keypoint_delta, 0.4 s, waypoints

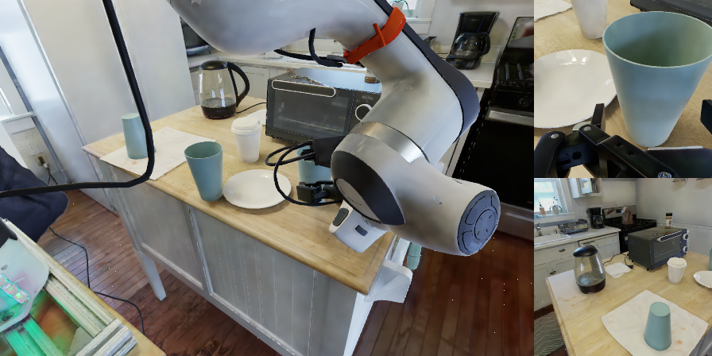R 105 333 502, -30 42 86, 95 2 32, 87. Camera 405, -2 53 85, 100 3 0

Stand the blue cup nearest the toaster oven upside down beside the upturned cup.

R490516534499498504508495503
